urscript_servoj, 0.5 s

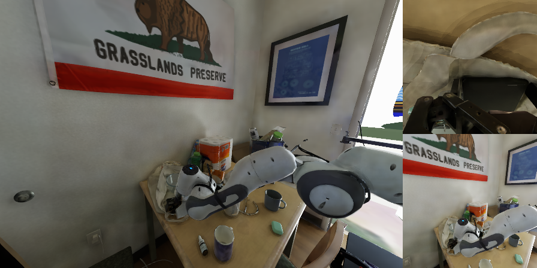R joints 20 74 4 -53 -22 147 45, 803 309 10, 39 0 -92, 15 99 6, 88. Camera 259 574 591, 77 -60 -22, -61 -79 2
servoj([0.3521, 1.2859, 0.0619, -0.9283, -0.3816, 2.5585, 0.7770])
rq_move(0)

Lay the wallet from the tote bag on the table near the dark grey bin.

servoj([0.3541, 1.2828, 0.0614, -0.9287, -0.3821, 2.5491, 0.7773])
rq_move(143)
